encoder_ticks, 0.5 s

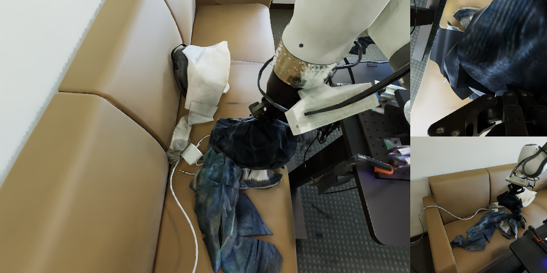R joints -8 9 16 -148 -7 156 78, 440 63 396, 1 -1 -100, 91 41 0, 0. Camera 568 312 789, 5 -44 -89, -100 -9 -1
1951,2153,2229,367,1965,3827,2933,0

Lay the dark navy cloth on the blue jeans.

2149,2286,2217,504,1920,3810,3326,0
